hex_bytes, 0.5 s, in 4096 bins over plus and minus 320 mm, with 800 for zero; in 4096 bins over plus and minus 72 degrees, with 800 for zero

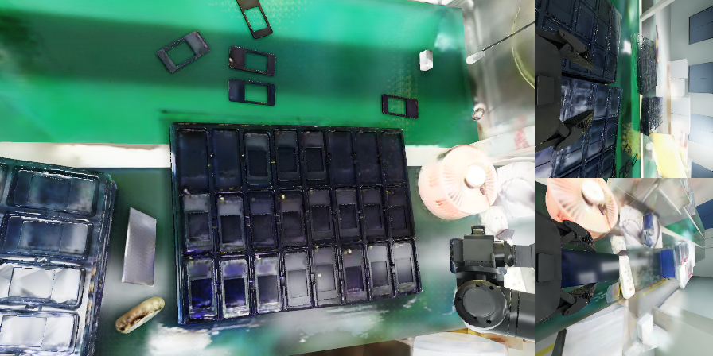R 778 752 -17, 72 69 -4, -5 0 -100, 77. L -394 626 -16, -3 58 81, 100 1 3, 92. Camera 845, 33 93 17, 94 -33 0

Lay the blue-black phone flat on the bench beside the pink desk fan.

7777FD8848008008005EA800800800800800800000
